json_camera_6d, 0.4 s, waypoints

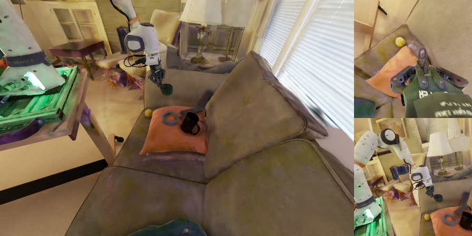R -124 -233 895, 8 69 72, 69 -56 46, 21. Camera 685, 1 -74 -68
{"arm": {"position": [-0.124, -0.233, 0.895], "rotation": [-0.720, -0.459, 0.520, 0.689, -0.557, 0.463], "gripper": 0.021}}

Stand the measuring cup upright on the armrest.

{"arm": {"position": [-0.162, -0.377, 0.980], "rotation": [-0.823, -0.380, 0.422, 0.567, -0.584, 0.580], "gripper": 0.000}}
